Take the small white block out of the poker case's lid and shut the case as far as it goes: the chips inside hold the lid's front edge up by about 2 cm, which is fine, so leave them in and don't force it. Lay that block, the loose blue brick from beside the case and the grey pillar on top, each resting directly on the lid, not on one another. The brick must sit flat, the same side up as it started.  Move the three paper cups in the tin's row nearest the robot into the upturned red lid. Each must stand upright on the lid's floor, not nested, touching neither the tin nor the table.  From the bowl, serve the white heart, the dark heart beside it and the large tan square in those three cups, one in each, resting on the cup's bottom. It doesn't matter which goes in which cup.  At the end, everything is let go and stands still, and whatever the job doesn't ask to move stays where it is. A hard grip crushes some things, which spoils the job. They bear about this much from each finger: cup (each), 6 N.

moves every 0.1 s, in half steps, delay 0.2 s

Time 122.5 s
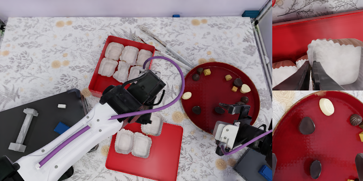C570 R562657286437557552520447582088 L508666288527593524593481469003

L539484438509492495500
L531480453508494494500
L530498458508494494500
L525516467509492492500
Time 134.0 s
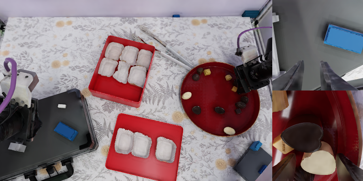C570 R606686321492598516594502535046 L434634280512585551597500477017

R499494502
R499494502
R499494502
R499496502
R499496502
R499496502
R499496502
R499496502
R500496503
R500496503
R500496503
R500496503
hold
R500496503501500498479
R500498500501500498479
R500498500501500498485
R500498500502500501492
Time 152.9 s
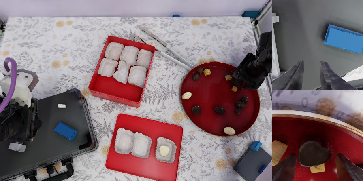C570 R603684327518596523578500438046 L434634280512585551597500477017

R497514500
R497508500
hold
hold
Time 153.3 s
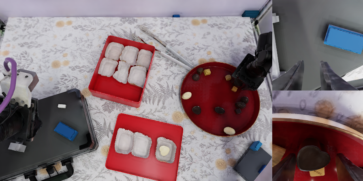C570 R603685327518596522578499437046 L434634280512585551597500477017

hold
R500498503500498500479
R502498501500498500479
R502498501500498500484
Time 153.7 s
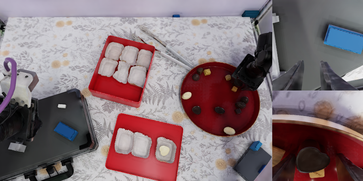C570 R603686327518596521577499437043 L434634280512585551597500477017

R500498500500498500493
R499498502500498500493
R499498502500498500493
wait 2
R500476500
R499454502
R487420494500494500490
R473394485500490500490
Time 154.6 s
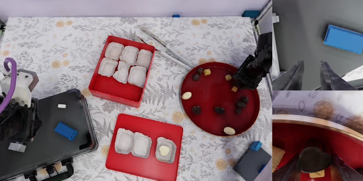C570 R603685327518596521577499437033 L434634280512585551597500477017

R449406465500476500490
R423418451502460501490
R432436459504464501490
R426460454502460501490
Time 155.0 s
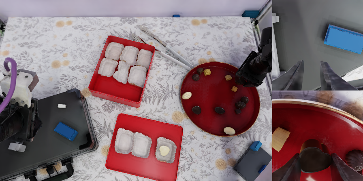C570 R601677326518596521580498440033 L434634280512585551597500477017

R425480456500458503490
R431490455500462503490
R420484459505458504490
R416474466509456505490
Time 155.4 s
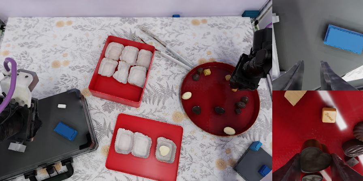C570 R591673319515597522589496455033 L434634280512585551597500477017

R428474471512460505490
R422476469510458506490
R420480465509456505490
R429482467508462506490
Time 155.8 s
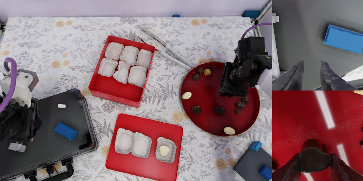C570 R580673313510597523596497473033 L434634280512585551597500477017

R420482465508458506490
R419482463508456506490
R427484465506460505490
R421486460506458505490
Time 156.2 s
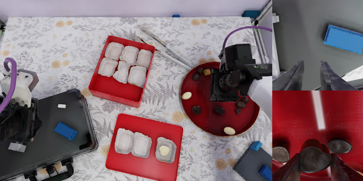C570 R570672307505597525600497490033 L434634280512585551597500477017

R420486459506458505490
R430488459505462507490
R424486457505460507490
R421486457506458508490
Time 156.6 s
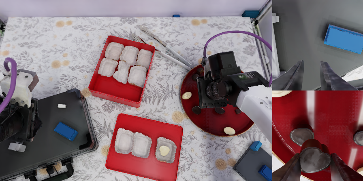C570 R560672301500597525599497510033 L434634280512585551597500477017

R431488461505462507490
R425488456505460507490
R422488456504458508490
R431490458502462507490
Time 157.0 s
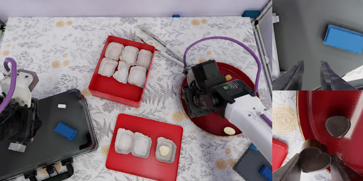C570 R550672296495597525596498528033 L434634280512585551597500477017

R426490454502460507490
R423490451502458507490
R434490455502462507490
R427490450502460507490
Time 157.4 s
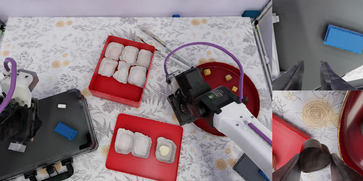C570 R539672290490597524589498545033 L434634280512585551597500477017

R426490448502458507490
R435490453502464507490
R429490451502460507490
R426490451501458508490
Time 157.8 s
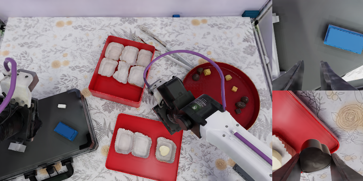C570 R529672284486597522579498561033 L434634280512585551597500477017

R434488458501464508490
R427488457501462508490
R429488464501464508490
R430490468499466507490
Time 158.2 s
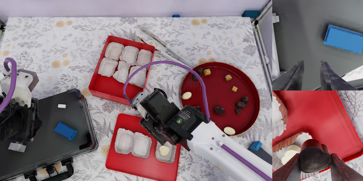C570 R520672277482597519567498575033 L434634280512585551597500477017

R441492471498472506490
R455502476498476506490
R464508478498480506490
R467510480498482506490
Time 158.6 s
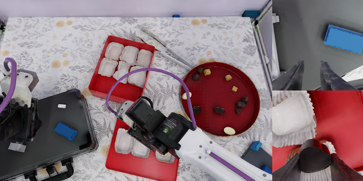C570 R512671273479596517555498583033 L434634280512585551597500477017

R469514481498484506490
R470514483495486506490
R473514483495486506490
R473512483495486506490
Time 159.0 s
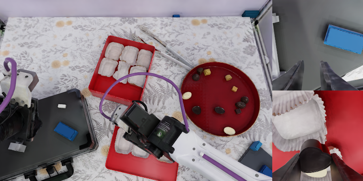C570 R509673272478596516550497586033 L434634280512585551597500477017

R471512481498486506490
R476508482498488506490
R480504486498490506490
R486504488496494505490
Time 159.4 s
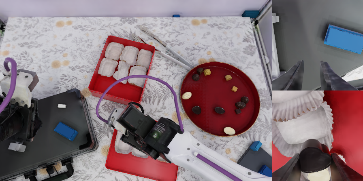C570 R507675271477596514547498588033 L434634280512585551597500477017

R489504488496494505490
R489504488496494505490
R489502488496494505490
R491502489496494505490
R495502491
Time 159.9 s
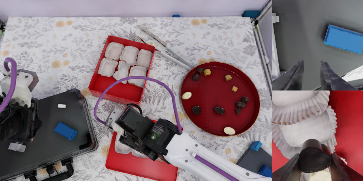C570 R506675270476596514546498589033 L434634280512585551597500477017

R498504493
R501504496
R503504497
R504502498
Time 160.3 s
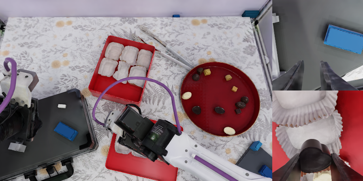C570 R504675269474596512544500590033 L434634280512585551597500477017

hold
hold
hold
R498508499
